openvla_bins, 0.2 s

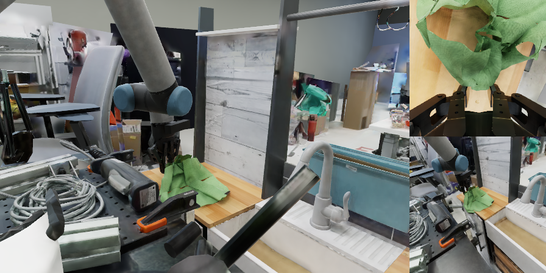R -127 101 954, 6 97 25, -59 24 -77, 27. Camera 505, 0 -96 -28

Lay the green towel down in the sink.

124 124 135 141 125 138 0
